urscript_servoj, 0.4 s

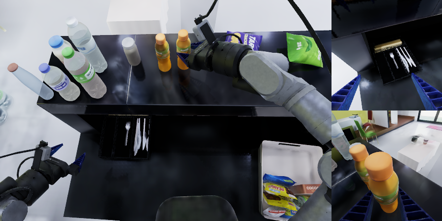R joints 40 -159 -58 -75 9 -27 55, 603 -37 511, 64 66 -41, 69 -72 -8, 45. L joints 45 66 58 -123 109 51 117, 340 408 313, 75 -33 -57, -39 -92 1, 103. Camera 141 -10 1099, 39 7 -92, -4 -100 -9
servoj([0.7062, -2.7743, -1.0154, -1.3126, 0.1645, -0.4675, 0.9674]) # right
rq_move(145) # right
servoj([0.7790, 1.1451, 1.0142, -2.1535, 1.9094, 0.8940, 2.0448]) # left
rq_move(0) # left

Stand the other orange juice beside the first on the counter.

servoj([0.7365, -2.7795, -1.0309, -1.3249, 0.1614, -0.4401, 0.9501]) # right
rq_move(177) # right
